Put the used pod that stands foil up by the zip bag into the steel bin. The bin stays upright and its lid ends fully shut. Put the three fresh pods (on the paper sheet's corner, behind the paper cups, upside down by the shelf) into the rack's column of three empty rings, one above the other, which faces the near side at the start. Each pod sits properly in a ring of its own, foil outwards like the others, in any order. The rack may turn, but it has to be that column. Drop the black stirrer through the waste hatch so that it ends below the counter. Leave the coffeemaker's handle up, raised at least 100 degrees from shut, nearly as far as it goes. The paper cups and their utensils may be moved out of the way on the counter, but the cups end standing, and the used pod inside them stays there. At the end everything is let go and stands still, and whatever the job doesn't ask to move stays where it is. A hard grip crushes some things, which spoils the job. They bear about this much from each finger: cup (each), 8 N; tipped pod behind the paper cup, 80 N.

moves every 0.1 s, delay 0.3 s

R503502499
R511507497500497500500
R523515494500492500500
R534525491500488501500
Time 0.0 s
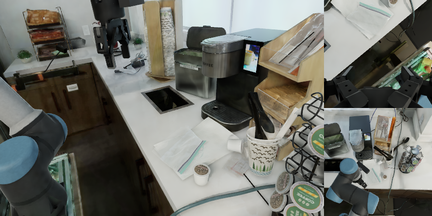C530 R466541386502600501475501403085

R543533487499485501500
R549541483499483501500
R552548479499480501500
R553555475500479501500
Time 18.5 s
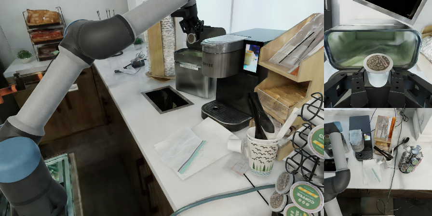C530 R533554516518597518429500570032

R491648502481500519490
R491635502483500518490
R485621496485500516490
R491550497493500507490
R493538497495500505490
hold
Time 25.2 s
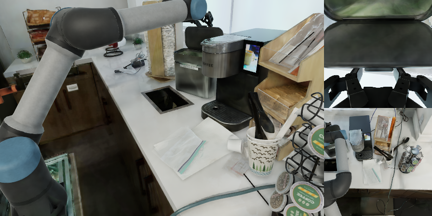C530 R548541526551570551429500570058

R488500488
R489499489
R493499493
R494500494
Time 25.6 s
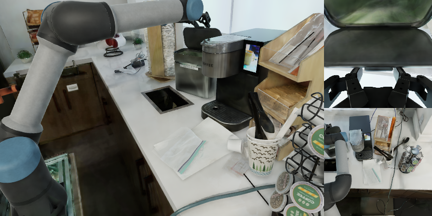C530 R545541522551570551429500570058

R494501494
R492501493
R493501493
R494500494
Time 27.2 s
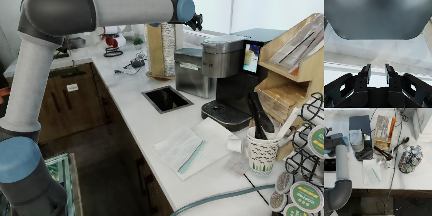C530 R537540514551569551429500570020

hold
hold
R500499496
R501497484500501500499
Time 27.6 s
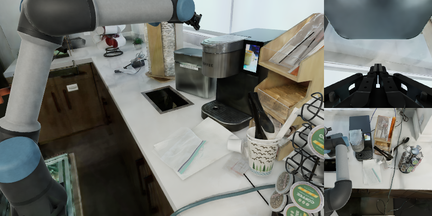C530 R537540514551569551429500570001

R503496466501502499499
R503494448502504499499
R502495434503505498499
R497496423503506498499
R491500415503506497499
R484503411503506496499
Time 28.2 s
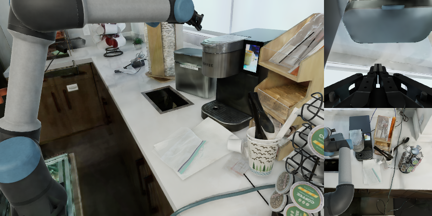C530 R538539501553568550431500573001

R477507411503507496499
R471511415503507496499
R467515422503507496499
R465518430502506496499
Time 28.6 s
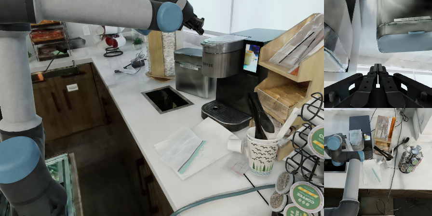C530 R534539470559564549437499578001

R465519441502505497499
R468518453501504497499
R475515466501503498499
R484510479
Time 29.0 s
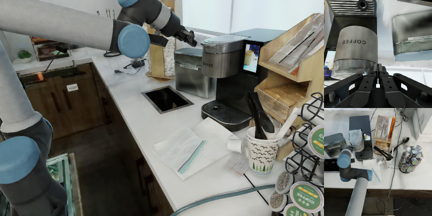C530 R523544442566560545444499583001

R494505491
R499502498
hold
hold
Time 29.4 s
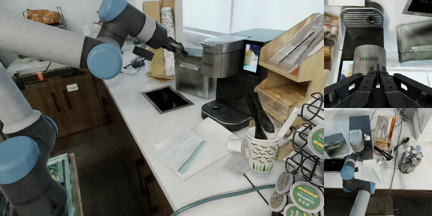C530 R514549431569558544447500585001

hold
R506500501
R512500502
R514500502
R514499502
R515499502
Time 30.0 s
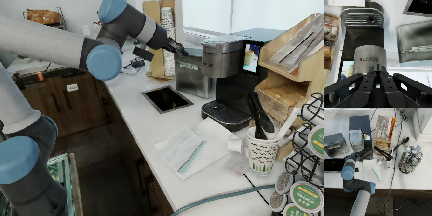C530 R515549431569558544447500585001

R515498502
R515498502500501499499
R515498502
R514499502
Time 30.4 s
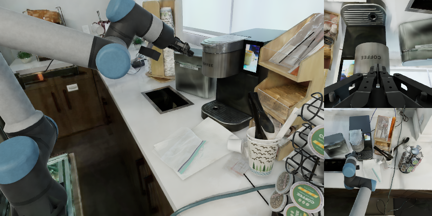C530 R520549431569558544447500585001

R514499503
R515498503
R515498503
R514496502
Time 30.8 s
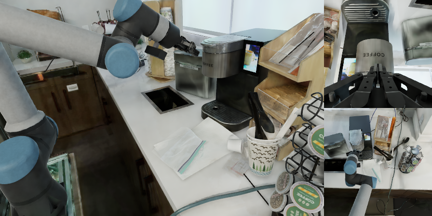C530 R525549432570558543447500585001

R514494502
R511488502
R506485501
R502486501
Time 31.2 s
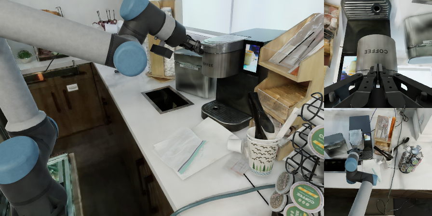C530 R530548433570557543447500585001

R502485501
R503483501
R503483501
R504484502
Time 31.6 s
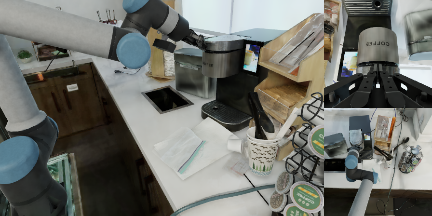C530 R532545433569558543447500585001

R505484502
R505485502
R505486502
R506487503
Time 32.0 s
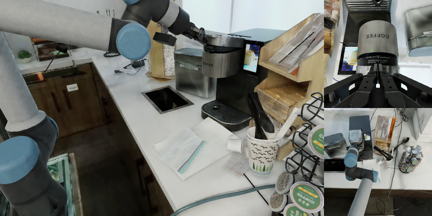C530 R533539434570557543447500585001

R506488503
R506488503
R507488503
R507489503
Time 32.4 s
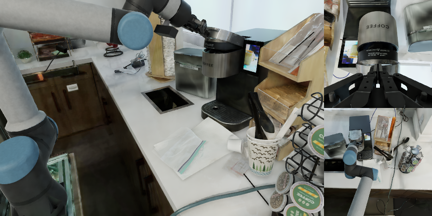C530 R534534435570557543447500585001

R507489504
R507489505
R507489505
R507489505
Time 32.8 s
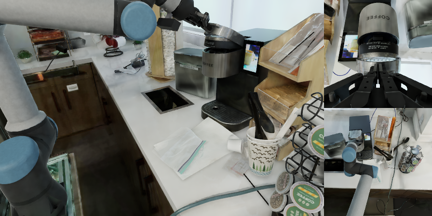C530 R536529436570557543447500585001

R507489505
R507489505
R508490505
R509490506
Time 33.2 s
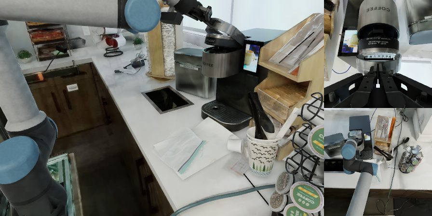C530 R538526437570557543447500585001

R508491505
R508492505
R509491506
R509491506
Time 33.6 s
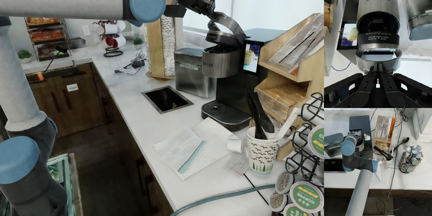C530 R541521439570557543447500585001

R501493501
R493493496
R488492494
R491494496
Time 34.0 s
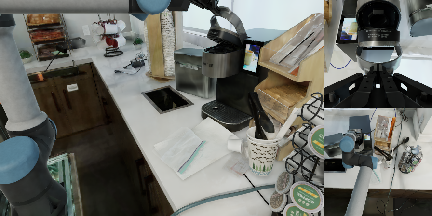C530 R544517440570557543447500585001

R492495496500500500540
R492494495500500500540
R494495496500500500539
R497498498500500501528
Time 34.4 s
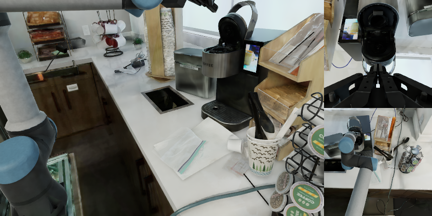C530 R541515439570557543447500585001

R500500500500500501516
R500500500500500500505
hold
hold
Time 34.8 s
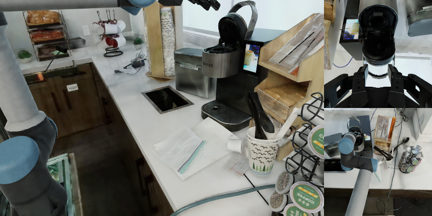C530 R539513438570557543447500585037

hold
hold
R501501499
R504506496497498501500
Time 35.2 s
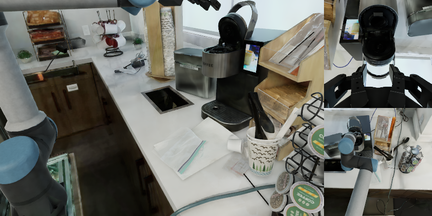C530 R539513437570557543447500585042

R510514490494497502500
R516523484491494502500
R521529478489493502500
R523535473487490503500
R525540468486489504500
R525544464486487505500
